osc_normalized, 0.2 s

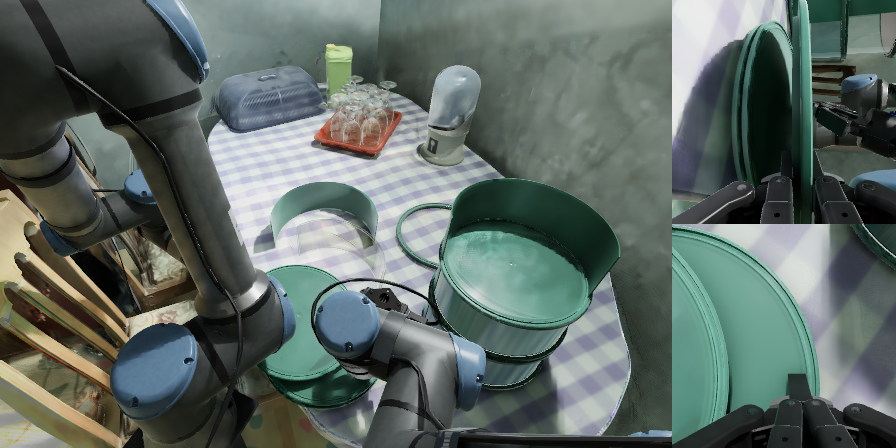R 215 81 34, 35 -3 -94, -8 -100 0, 0. L 243 340 71, -7 -97 -23, -5 -23 97, 11. Camera -114 -7 703, 66 32 -68, 44 -90 0

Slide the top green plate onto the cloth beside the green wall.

[-0.002, -0.017, 0.029, 0.000, 0.000, 0.000, 1.00, 0.070, 0.132, 0.049, -0.085, -0.126, 0.009, 1.00]
